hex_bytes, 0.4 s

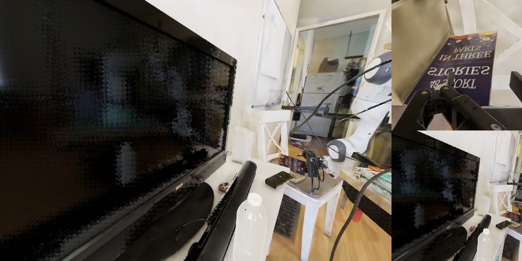R 721 426 916, -17 36 92, -3 -93 36, 72. Camera 403, 1 24 97, 100 -3 0

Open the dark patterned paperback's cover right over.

6A97568C48A97A5803306
